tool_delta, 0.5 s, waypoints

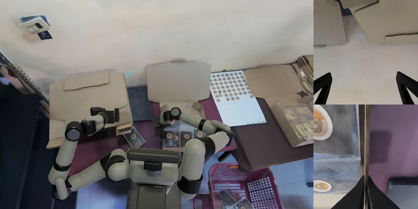R 42 1184 545, -3 99 15, -100 -2 -6, 3. L -237 848 479, 8 61 79, -100 4 7, 89. Camera 1263, 1 86 52, 100 -1 0

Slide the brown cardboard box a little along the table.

R495486500502499500497
